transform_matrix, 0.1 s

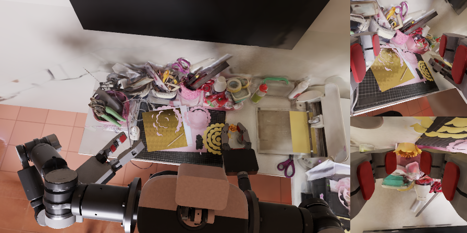R 424 -205 54, 94 12 -33, -14 99 -3, 37. L 258 252 230, 79 -56 -24, -36 -75 55, 106. Camera 6 58 1296, 33 2 -94, 11 -99 1
right matrix: -0.321 -0.138 0.937 0.424 -0.077 0.990 0.120 -0.205 -0.944 -0.034 -0.328 0.054; gripper: 0.037
left matrix: 0.492 -0.363 0.791 0.258 0.350 -0.750 -0.561 0.252 0.797 0.553 -0.242 0.230; gripper: 0.106

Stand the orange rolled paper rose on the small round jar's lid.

right matrix: -0.317 -0.078 0.945 0.386 -0.042 0.997 0.068 -0.251 -0.948 -0.018 -0.319 0.066; gripper: 0.036
left matrix: 0.488 -0.363 0.794 0.259 0.350 -0.751 -0.559 0.254 0.799 0.551 -0.239 0.231
